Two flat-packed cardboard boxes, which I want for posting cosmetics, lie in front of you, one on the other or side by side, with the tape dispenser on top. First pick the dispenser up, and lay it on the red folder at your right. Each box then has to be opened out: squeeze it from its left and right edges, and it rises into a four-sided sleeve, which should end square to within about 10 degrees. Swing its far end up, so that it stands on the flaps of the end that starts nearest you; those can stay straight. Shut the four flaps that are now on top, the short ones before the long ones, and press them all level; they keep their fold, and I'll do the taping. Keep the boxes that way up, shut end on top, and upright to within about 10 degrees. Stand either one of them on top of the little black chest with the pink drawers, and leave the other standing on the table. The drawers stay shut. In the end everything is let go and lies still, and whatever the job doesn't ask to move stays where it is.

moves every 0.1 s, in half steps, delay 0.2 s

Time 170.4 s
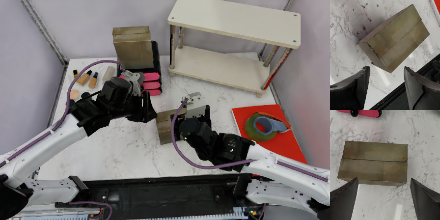C560 R511658329475542587596500528074 L478659335557563553582460459050

R550532493495472490500 L455516488532498523509
R553530491495470492508 L453514489534498523513
R543532486493466491508 L453512495534496523512
R543538484491466489506 L453516493534496523509
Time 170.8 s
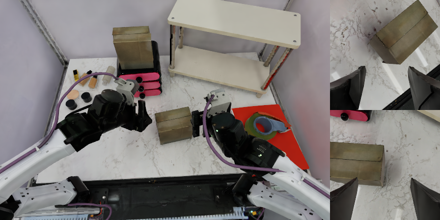C560 R525655330471539588595502531075 L473658331554557562584472453064

R524542483489470489500 L463514496526496518500
R508540479489468491505 L468512499522496516512
R504540480489468493505 L470514501520496516512
R508536481491472495500 L472518499518498516509
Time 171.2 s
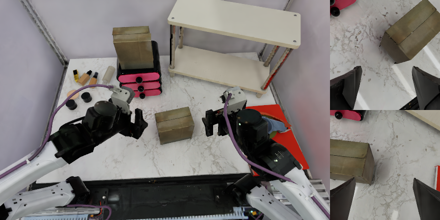C560 R534654331467538586593501536082 L468658329550551570585484450075

R513532485494476497500 L476518496516498515500
R502530482494476497500 L478516498513498513500
R498532482492478499500 L480516498511498513500
R498530484492478499500 L480518498511498513500
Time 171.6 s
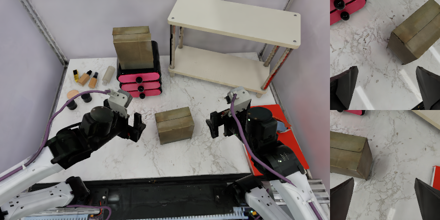C560 R538655331462540584591499541085 L465657329548547575586492450085

R501530486494480499500 L480518498511498513500
R501526486494482499500 L482520498509498511500
R492526485494484501500 L484518500507498511500
R486524485494484501500 L488518501505498510500
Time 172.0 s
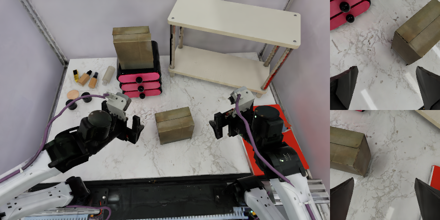C560 R541656331460541582589499545085 L463657328546544577587496450085

R486522485494486501500 L490520501503498508500
R489522487494488501500 L492520501501500508500
R491522489494492501500 L492522501501500508500
R491522491496492500500 L492518501501500506500
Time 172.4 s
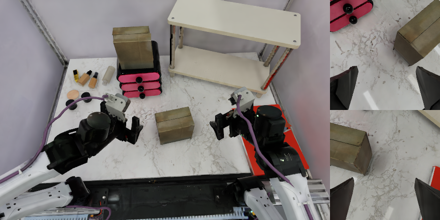C560 R541656330457541580588499548085 L463657328545543578587498451085

R493520491496494500500 L496512500
R493516493496494500500
R496506496
hold
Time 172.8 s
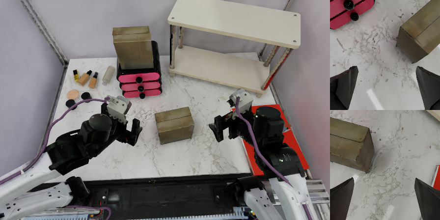C560 R540658329455543578587500550085 L462660328544544578587501450085

hold
hold
hold
hold
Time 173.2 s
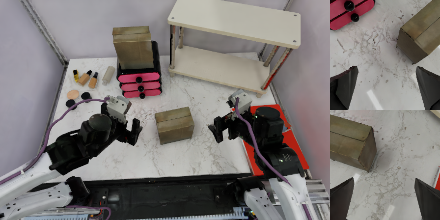C560 R539659329453543577586500552085 L462659328544544578587501451085

hold
hold
hold
hold
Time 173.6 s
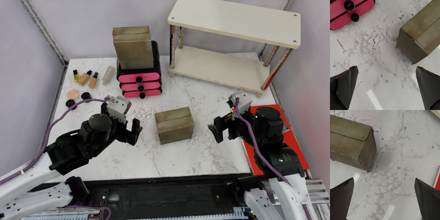C560 R539659329453543577586500552085 L462659328544544578587501451085

hold
hold
hold
hold
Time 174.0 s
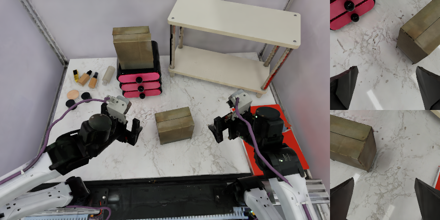C560 R539659329453543577586500552085 L462659328544544578587501451085

hold
hold
hold
hold
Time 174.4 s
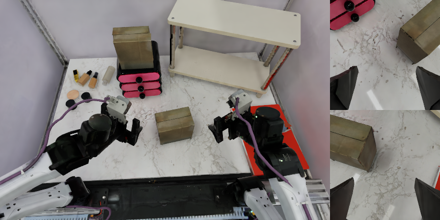C560 R539659329453543577586500552085 L462659328544544578587501451085

done
